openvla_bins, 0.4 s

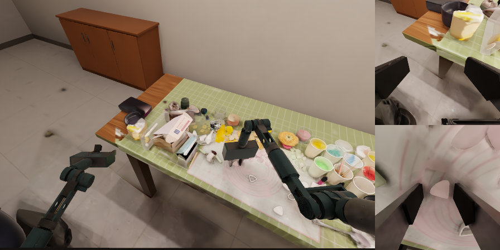R 249 198 930, 1 69 72, 99 -9 7, 44. L -403 136 878, 0 -10 99, 100 1 0, 80. Base. Camera 824, 0 -69 -73

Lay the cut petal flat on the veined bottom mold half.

128 127 128 129 128 129 126 128 128 128 128 128 128 252 128 128 128
